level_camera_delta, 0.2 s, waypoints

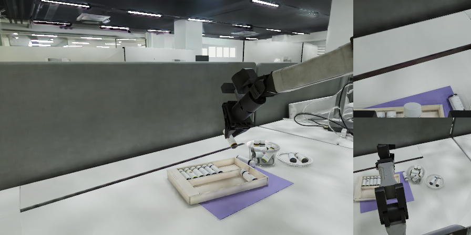R 185 240 757, -29 63 72, 94 7 32, 20. Camera 377, 0 22 98, 100 1 0

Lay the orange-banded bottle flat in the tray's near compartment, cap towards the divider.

R451529424482493488480
